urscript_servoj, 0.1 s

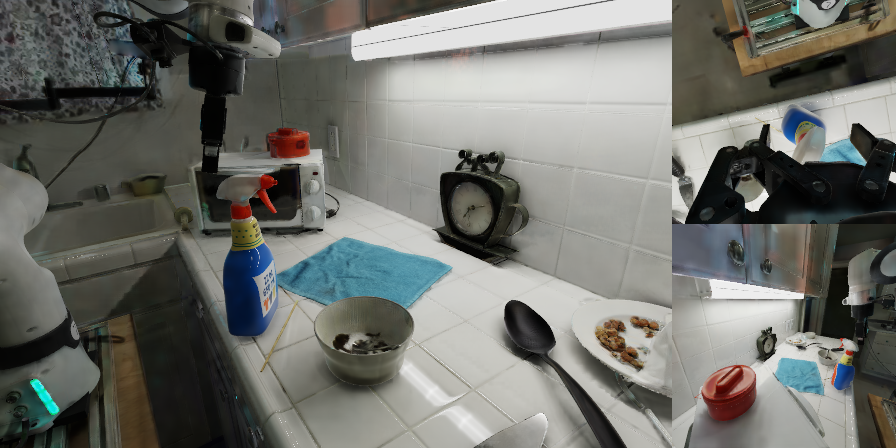R joints -8 -31 -3 -132 -8 88 0, 315 -98 279, -25 -6 -97, 13 99 -10, 88. Camera 250 -689 399, 39 85 -36, 90 -43 -5
servoj([-0.1422, -0.5328, -0.0482, -2.2962, -0.1362, 1.5320, 0.0021])
rq_move(0)

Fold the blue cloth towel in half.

servoj([-0.1413, -0.4982, -0.0591, -2.2394, -0.1328, 1.5217, -0.0216])
